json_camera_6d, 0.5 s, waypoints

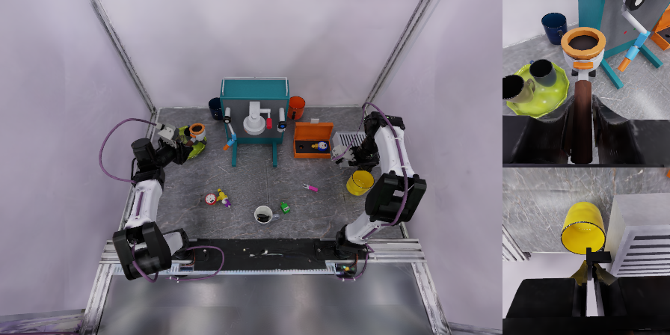R 435 0 904, 0 52 85, -3 -85 52, 7. L -248 -81 910, 50 -59 64, 86 41 -29, 22. Camera 951, -1 -50 -87
{"right": {"position": [0.435, 0.000, 0.904], "rotation": [-0.999, 0.029, -0.019, -0.035, -0.851, 0.524], "gripper": 0.007}, "left": {"position": [-0.248, -0.081, 0.910], "rotation": [0.089, -0.695, -0.714, 0.864, 0.410, -0.292], "gripper": 0.022}}

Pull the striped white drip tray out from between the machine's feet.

{"right": {"position": [0.468, -0.040, 0.977], "rotation": [-0.999, 0.043, -0.007, -0.040, -0.853, 0.520], "gripper": 0.000}, "left": {"position": [-0.248, -0.081, 0.909], "rotation": [0.089, -0.694, -0.714, 0.864, 0.410, -0.292], "gripper": 0.000}}
